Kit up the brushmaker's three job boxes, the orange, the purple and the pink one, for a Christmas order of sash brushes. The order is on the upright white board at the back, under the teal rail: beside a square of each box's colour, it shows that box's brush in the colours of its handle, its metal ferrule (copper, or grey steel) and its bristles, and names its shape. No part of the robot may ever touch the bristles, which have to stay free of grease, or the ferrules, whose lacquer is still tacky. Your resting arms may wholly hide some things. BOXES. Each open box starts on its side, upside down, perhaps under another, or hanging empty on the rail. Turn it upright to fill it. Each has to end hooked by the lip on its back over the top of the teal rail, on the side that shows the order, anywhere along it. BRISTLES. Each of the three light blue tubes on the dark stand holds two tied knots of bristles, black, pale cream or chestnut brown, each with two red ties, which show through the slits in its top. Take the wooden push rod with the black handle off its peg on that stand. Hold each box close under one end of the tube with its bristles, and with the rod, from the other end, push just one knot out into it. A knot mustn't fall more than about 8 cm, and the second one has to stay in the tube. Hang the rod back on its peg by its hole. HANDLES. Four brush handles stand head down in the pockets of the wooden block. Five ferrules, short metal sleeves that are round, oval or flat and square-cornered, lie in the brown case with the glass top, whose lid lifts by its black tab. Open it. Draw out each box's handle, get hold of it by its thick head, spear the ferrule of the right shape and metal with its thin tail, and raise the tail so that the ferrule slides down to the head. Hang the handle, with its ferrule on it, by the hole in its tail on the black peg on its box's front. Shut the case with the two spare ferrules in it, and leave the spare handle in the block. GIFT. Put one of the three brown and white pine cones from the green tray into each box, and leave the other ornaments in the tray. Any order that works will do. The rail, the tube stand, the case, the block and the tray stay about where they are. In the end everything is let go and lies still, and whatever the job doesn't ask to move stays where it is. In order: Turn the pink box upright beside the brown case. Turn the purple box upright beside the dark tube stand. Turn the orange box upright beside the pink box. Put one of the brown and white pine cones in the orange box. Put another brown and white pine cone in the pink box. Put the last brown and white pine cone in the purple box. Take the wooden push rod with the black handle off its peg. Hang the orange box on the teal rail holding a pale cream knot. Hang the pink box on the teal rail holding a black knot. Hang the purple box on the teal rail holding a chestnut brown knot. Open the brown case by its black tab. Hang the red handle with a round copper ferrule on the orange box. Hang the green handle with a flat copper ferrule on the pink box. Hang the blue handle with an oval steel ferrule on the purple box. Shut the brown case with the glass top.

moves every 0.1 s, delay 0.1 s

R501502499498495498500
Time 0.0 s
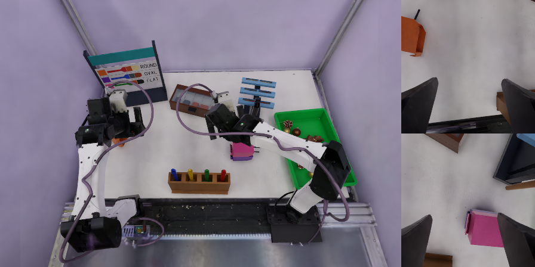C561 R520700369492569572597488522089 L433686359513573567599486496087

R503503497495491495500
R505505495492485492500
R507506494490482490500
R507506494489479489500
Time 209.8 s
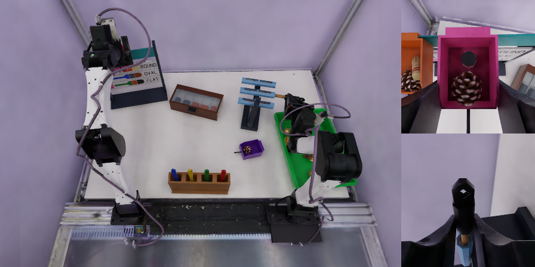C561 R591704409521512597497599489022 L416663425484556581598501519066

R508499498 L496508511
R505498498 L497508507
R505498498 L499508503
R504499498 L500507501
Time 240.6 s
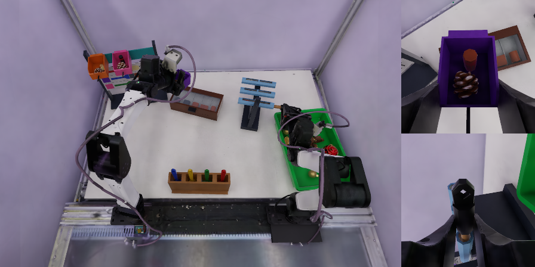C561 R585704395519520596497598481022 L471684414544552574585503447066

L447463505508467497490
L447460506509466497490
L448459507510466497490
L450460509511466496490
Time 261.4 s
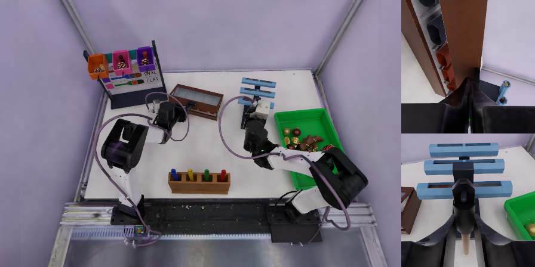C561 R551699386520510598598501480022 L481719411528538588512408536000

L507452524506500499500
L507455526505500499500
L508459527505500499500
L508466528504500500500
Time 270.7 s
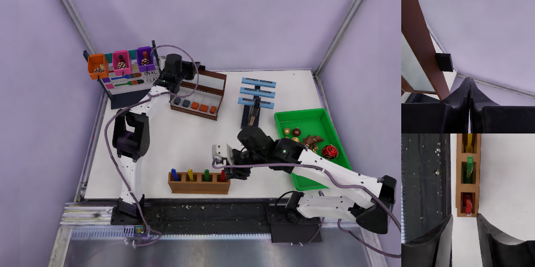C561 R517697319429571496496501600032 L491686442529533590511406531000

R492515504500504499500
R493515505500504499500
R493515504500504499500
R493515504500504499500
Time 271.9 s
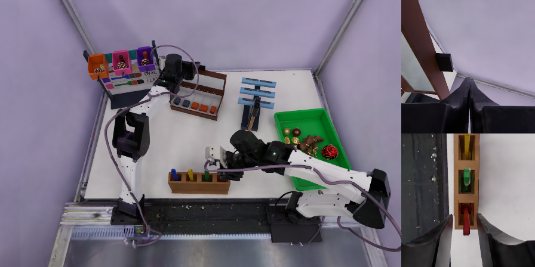C561 R513702320429571498498501600032 L491686442529533590511406531000

hold
hold
hold
hold
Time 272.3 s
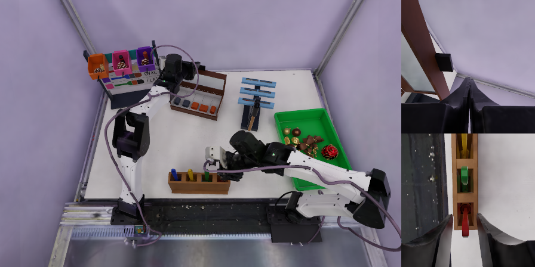C561 R513703320430571499500501600032 L491686442529533590511406531000

hold
R500499499500500500468 L495495487499500500540
R500499500500500500468 L491491473499500500540
R500500500500500500480 L490490469499500500540
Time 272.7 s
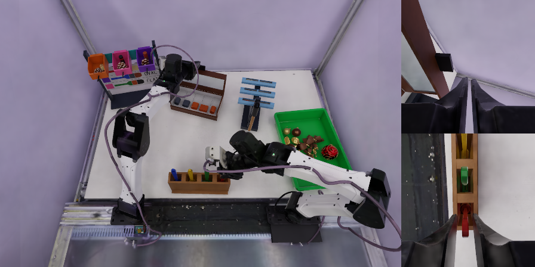C561 R513703320430571499500501600013 L490686441529534589511406532022

R501499500500500500494 L490487461502499503514
R501499500500500500494 L492487459505498505510
R501499500500500500494 L491498454504498509500
R501488500 L491503453505500514500
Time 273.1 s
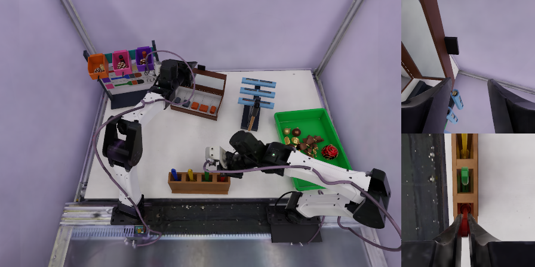C561 R513703320430571499500501600007 L487684430527534590512406532051

R501476500 L490504454506503517500
R500469500 L489505459506505518500
R499457501 L488506458505508520500
R500454499 L488508457505511522500
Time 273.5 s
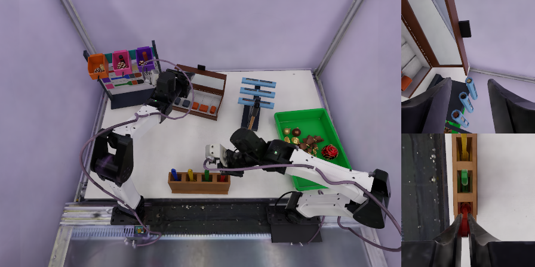C561 R513698320429571500500500600007 L484684416525534591525407528051

R502464499 L491510465503510519500
R502464499 L492512464502512520500
R504465499498500497494 L491515462501514521500
R503470499498500497494 L493521466499513519500
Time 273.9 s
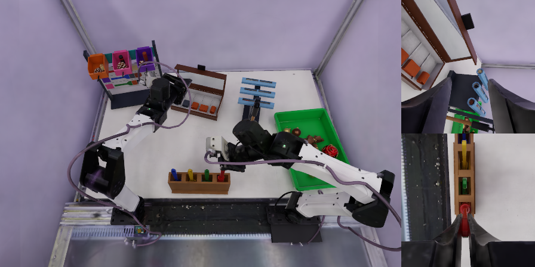C561 R512685320428569500500500600007 L481682407526532591541411520051

R502468502497502499494 L491522461498514520500
R503468505496503499494 L491523459498516522500
R499474520491508501494 L488529454497517524500
R495482532488511503494 L487528454497517524500
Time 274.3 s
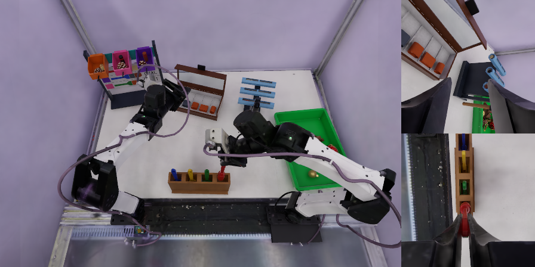C561 R512675321428569500501501600007 L479682397531533589556418511051

R496494533486511503494 L489527462497515521500
R491503532485509504494 L490529464496514521500
R486502531484508507494 L491531464495514521500
R484500531485507509494 L491532465495514520500
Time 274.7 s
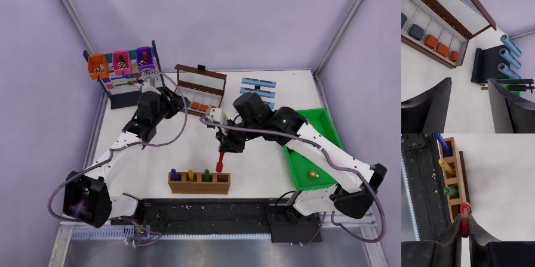C561 R511675333428569502515512598007 L476683387535536587570429501051

R480500536486508511494 L491531463495515520500
R478501537486508512494 L492531463495515520500
R478499535487507513494 L492531465495514519500
R478501537486507513494 L492532464495515520500
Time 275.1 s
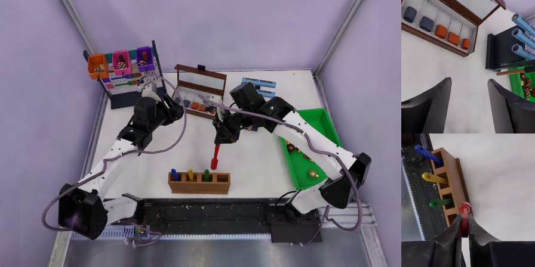C561 R508680343425566500524528593007 L474685379538540583580441492051

R477501538486507513494 L493532462495516520500
R478499535487506513494 L494532464495515519500
R479501537486506513494 L495532463495515520500
R479502538485506513494 L496533463495516520500
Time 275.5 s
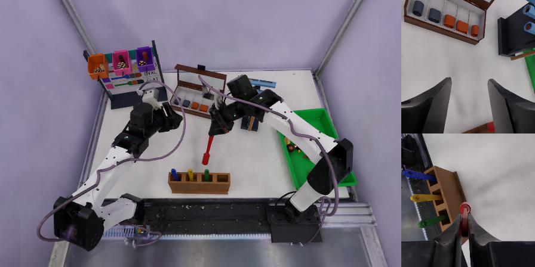C561 R503685354421561498531543585007 L471687372539544581587454483051

R481500535487506512494 L497533465494515519500
R481502537486506512494 L495534465494515520500
R481502537484506513494 L495534465494516521500
R483498534486505512494 L495533467494515519500
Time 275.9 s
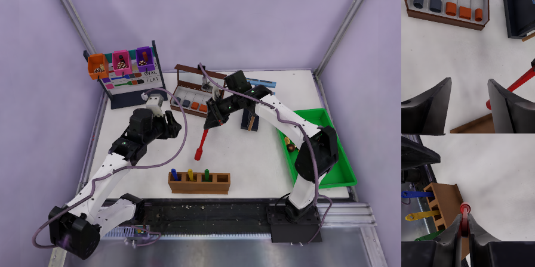C561 R498690364417555496534557575007 L470690365541549577590467472051

R483501537485506512494 L494534468495515520500
R484502535484506512494 L493534469495515521500
R485498531486505512494 L494533472495514519500
R486499530486504512494 L495534474495515521500
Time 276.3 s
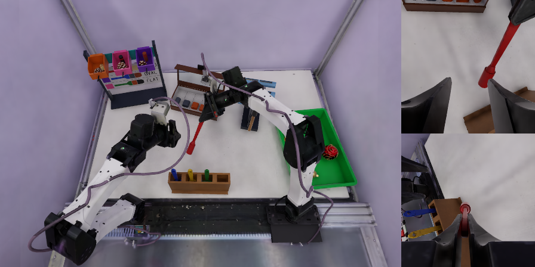C561 R493695375413549495536569562007 L470693358544554572590481460051

R487496526487504511494 L494535476495515522500
R489492521490502510494 L495533479495513519500
R493490513494501508494 L496534484495512518500
R497488507497499507494 L496534488495511518500
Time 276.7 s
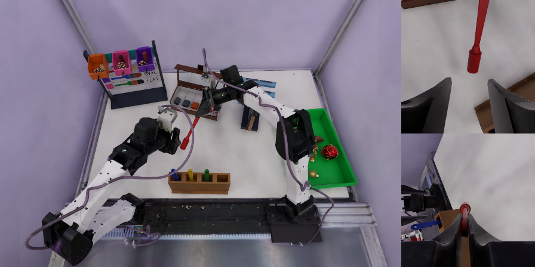C561 R490698381410543495535579551007 L471696354544559567586494450051

R499487504499499506494 L499534493495509515500
R500489504500498505494 L500533495494506511500
R500490504500499504494 L499531497494504508500
R501491503500498504494 L501526499495502506500
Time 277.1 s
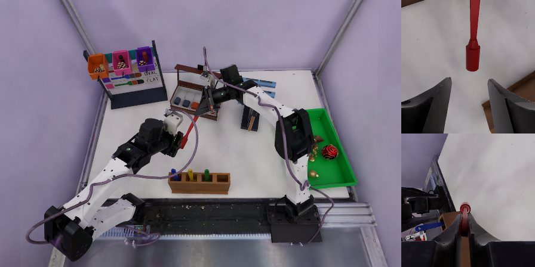C561 R489697382409541494533580549007 L471701353542564564583502444051

R501493503500499503494 L503522501496502504500
R500495502 L503521502497502503500
L503520500497502503500
L501519498497502503500
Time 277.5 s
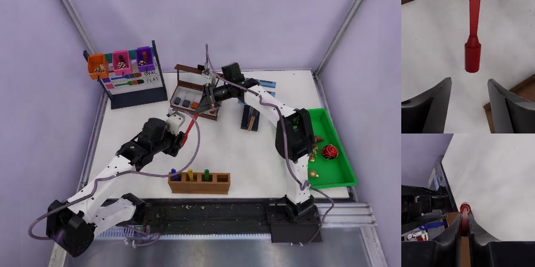C561 R489695383408538494530581550007 L472704355541565563583502444051

R499502500 L501517497497502503500
L500516496496502503500
L500516495496502503500
L499517494496502504500
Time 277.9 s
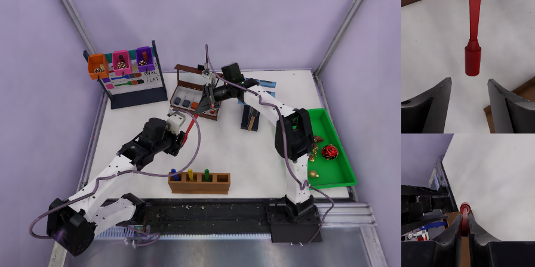C561 R489695383408538493530581550007 L472704356541565564583503444051

L499516494496502503500
L499515495496502503500
L499510496497502502500
L500504498
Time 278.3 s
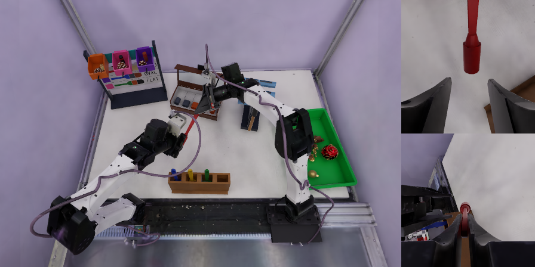C561 R489695383408538493530581550007 L472707355540568562582503443051

L500501498
hold
hold
hold
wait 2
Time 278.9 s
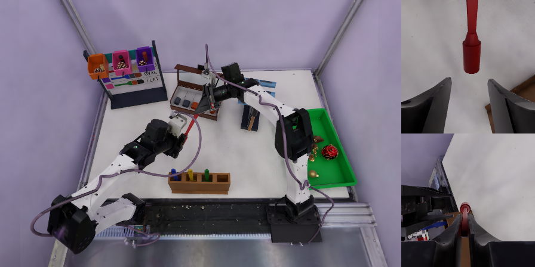C561 R489695383408538493530581550007 L472708355540568561582504443051

L505506504
L509511509
L509512510
L511510513
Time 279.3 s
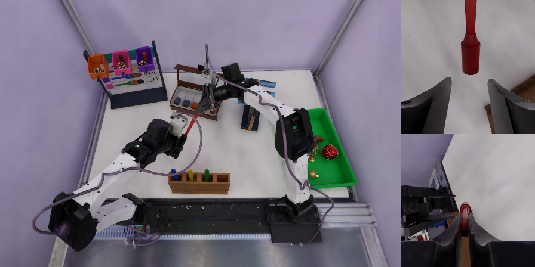C561 R489695383408538493530581550007 L473710355540570559581503442051

L511505514503500499500
L511503515504500498500
L509502512504500498500
L508500512504499498500
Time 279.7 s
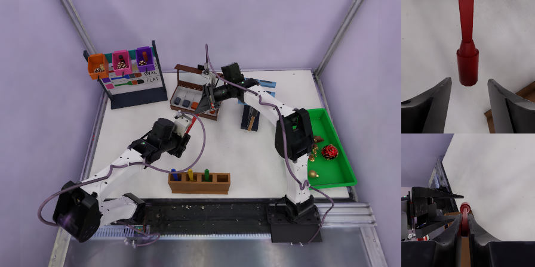C561 R489695383408538493530581550007 L475714357540571558581503441051

L507500511504499498500
L507502512503499499500
L507503512503499499500
L506502511503499499500
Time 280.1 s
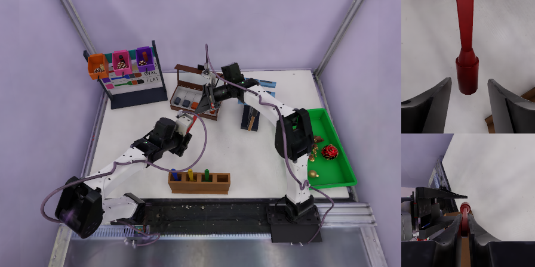C561 R489695383408538493530581550007 L476716359540571558581503441051

L505500509503499498500
L504497507504499498500
L503497506503499499500
L502497505503499499500
